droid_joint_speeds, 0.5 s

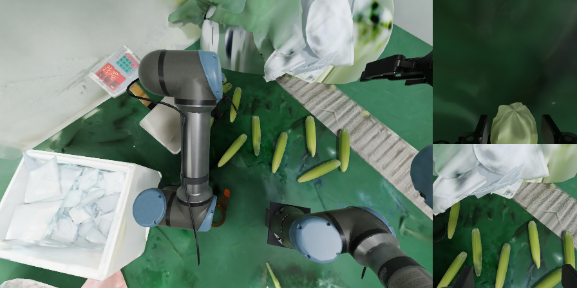R joints -72 -55 -110 -78 84 16, 377 -300 672, 48 2 -88, 1 -100 -2, 88. L joints -87 -146 -95 -54 100 19, 522 193 23, -42 13 -90, -31 -95 0, 57. Camera 77 4 1003, 28 12 -95, 16 -98 -8

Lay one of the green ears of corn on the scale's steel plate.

[0.00, 0.00, 0.00, 0.00, 0.00, 0.00, 0.00, -0.02, 0.02, -0.01, -0.02, -0.01, -0.01, 0.75]
